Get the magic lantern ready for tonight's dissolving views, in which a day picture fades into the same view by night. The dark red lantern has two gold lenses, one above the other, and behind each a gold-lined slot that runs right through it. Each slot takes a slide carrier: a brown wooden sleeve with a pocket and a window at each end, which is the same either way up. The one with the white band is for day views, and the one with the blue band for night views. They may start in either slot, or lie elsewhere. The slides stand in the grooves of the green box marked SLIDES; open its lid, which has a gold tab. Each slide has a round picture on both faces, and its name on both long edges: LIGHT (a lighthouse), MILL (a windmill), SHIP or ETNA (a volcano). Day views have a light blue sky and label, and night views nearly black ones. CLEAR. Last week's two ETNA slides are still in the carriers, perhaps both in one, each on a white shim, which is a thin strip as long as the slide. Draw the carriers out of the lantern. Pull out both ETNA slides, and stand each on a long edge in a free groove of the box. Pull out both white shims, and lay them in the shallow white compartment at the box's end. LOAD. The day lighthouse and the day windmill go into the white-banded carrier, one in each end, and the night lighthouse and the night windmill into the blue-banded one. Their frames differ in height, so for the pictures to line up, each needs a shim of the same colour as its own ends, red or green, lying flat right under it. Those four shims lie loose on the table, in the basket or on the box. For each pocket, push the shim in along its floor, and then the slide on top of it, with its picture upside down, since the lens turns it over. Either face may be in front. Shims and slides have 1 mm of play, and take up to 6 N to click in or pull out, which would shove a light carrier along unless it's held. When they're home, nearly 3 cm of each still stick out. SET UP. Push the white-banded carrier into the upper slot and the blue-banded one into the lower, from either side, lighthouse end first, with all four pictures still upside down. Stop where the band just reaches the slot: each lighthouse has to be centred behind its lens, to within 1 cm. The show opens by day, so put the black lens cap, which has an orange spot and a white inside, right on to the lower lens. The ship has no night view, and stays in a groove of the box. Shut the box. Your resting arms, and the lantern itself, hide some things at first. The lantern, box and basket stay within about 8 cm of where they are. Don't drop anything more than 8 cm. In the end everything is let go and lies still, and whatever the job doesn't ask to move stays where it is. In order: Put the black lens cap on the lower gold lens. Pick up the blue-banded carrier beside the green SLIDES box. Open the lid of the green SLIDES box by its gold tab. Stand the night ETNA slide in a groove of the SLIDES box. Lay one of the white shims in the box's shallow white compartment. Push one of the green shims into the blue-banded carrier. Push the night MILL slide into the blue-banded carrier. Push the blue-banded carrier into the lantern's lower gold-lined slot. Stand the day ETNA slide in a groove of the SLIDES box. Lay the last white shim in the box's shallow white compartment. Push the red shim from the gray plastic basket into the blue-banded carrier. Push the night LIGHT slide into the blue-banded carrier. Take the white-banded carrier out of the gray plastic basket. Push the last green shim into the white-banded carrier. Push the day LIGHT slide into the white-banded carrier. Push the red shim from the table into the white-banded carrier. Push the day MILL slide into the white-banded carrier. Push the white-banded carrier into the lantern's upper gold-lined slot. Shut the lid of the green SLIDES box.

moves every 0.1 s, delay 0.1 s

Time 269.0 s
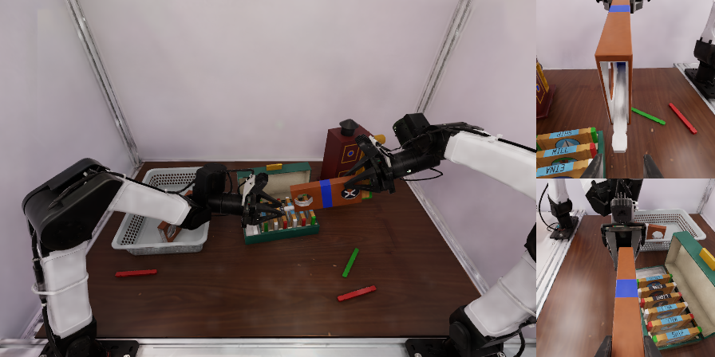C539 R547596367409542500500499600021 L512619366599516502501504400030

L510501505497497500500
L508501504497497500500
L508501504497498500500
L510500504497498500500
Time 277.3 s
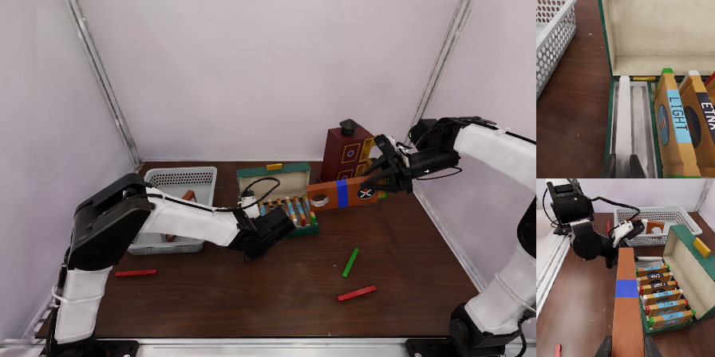C539 R557596367409541500499499600021 L487643377483554583598502518012

hold
hold
L501498499
L502498499
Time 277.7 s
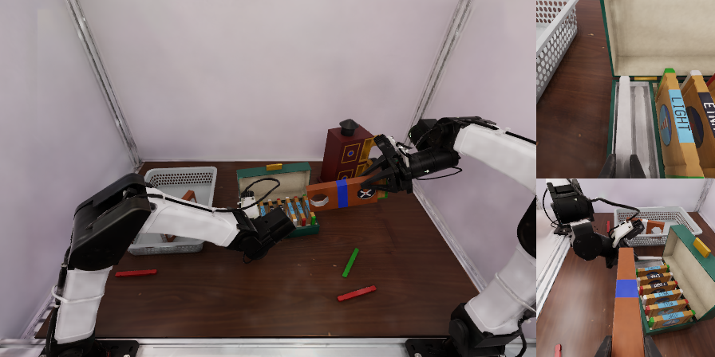C539 R557596367409541500499499600021 L487643377483553583598502518012

L502498499
L502498499
L502498499
L501498500
L501498500
L501498500
L501498499
L501498499
L501498500
L501498500
hold
L502503501500500499490
L503507502501500498490
L504509502
L503512501
L500515500
L498518499
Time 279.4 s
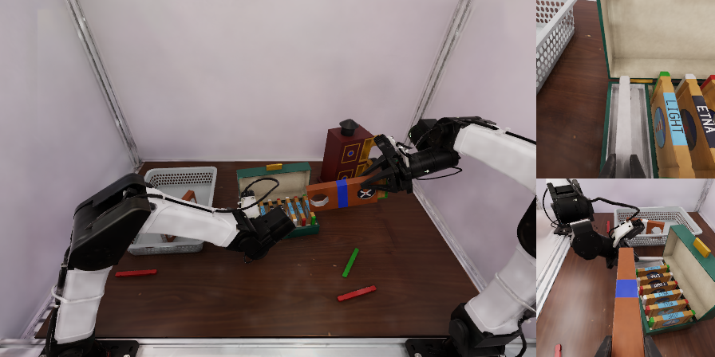C539 R557596367409541500499499600021 L488643378485552584598499518012

L497521499499500503490
L498520499499500503490
L499518500499500503490
L498518499498500504490
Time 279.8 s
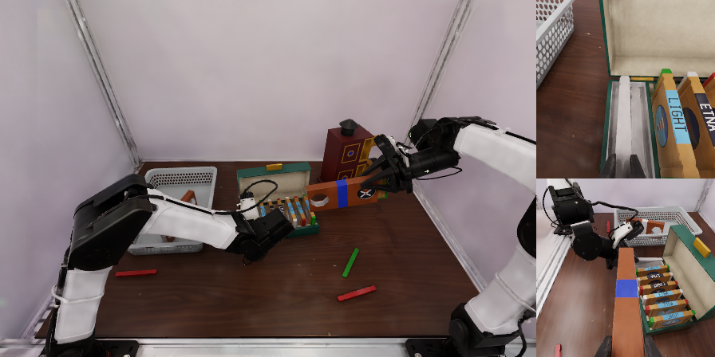C539 R557596367409541500499499600021 L488644377486552584598498518012

L498518499498500504490
L498518499498500504490
L497518499498500504490
L498518499498500504490
L498517499498500504490
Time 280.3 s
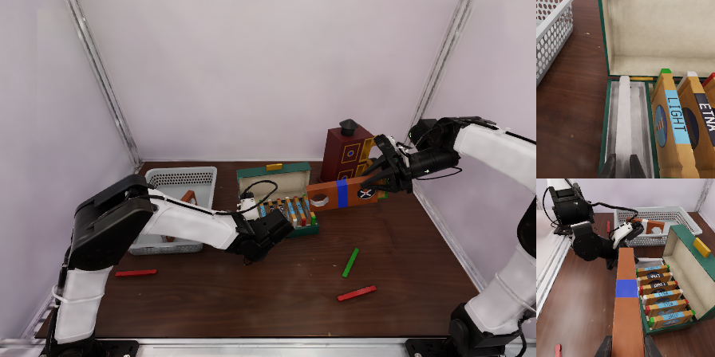C539 R557596367409541500499499600021 L488646377485552584598499518012

L498513499499500503490
L499505500
hold
L500498500
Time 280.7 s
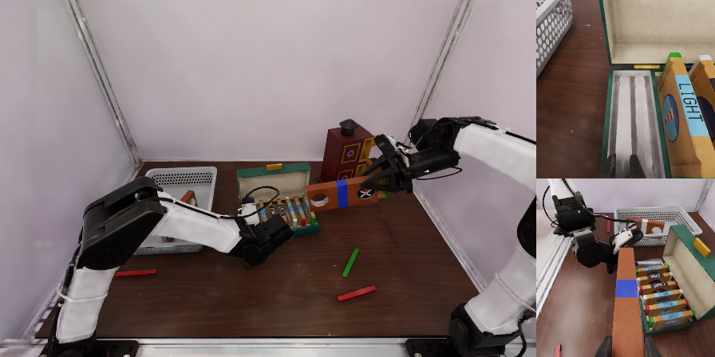C539 R557596367409541500499499600021 L487649377484553583598502518012

hold
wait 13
L500498500500500500515
L500498500500500500515
L498496500499500501514
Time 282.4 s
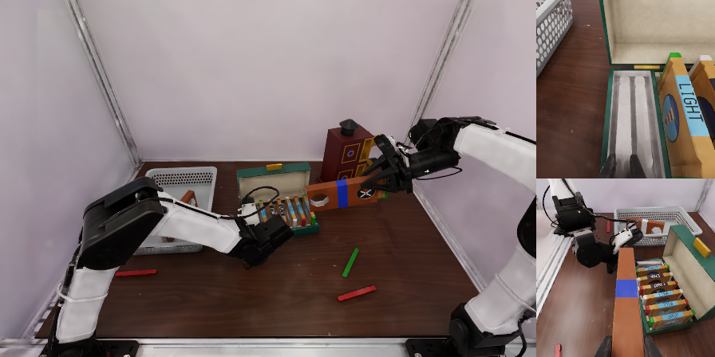C539 R557596367409541500499499600021 L487650377484553583598502518025

L497494499498500502500
L498480498498502503500
L501464498498505503500
L495456495497513503500
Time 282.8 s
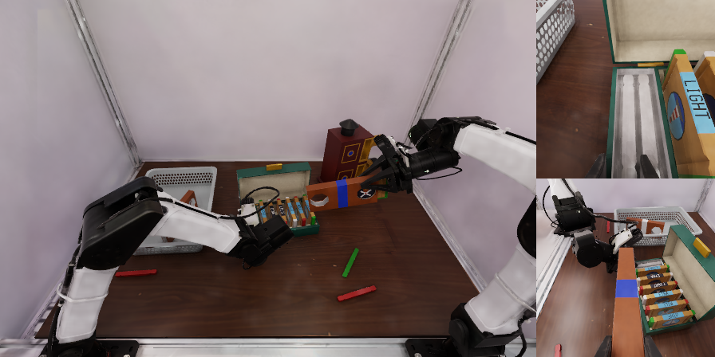C539 R557596367409541500499499600021 L486648376482554582598506517026

L489453492495520503500
L477466486493524505500
L470481485491524507500
L479494490492520506500
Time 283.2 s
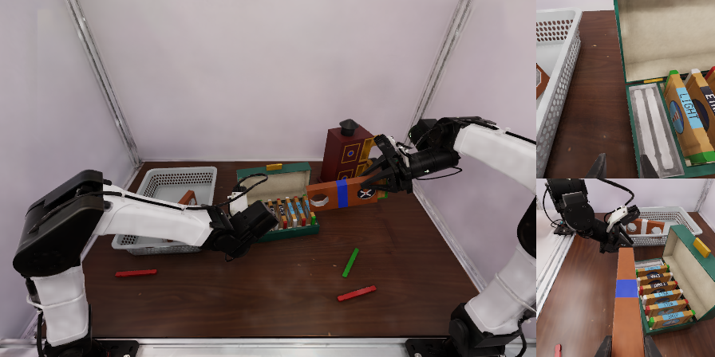C539 R557596367409541500499498600021 L477635372493555583599511501026

L481499488491522507500
L481498486491524507500
L485499488492521505500
L484494487492522504500
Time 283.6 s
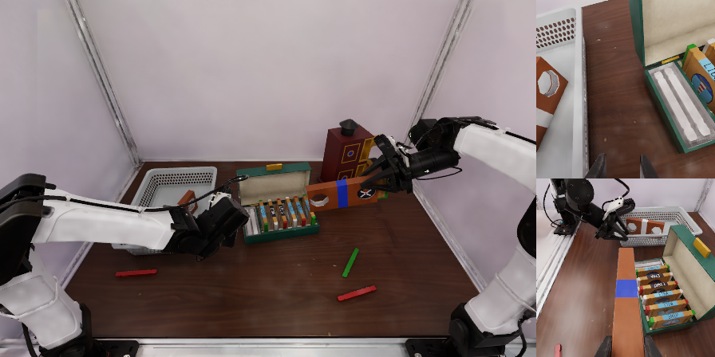C539 R557596367409541500499499600021 L466634368500561579597520484026

L483494486491524505500
L486500486491521505500
L481499483491523506500
L480500480490526507500
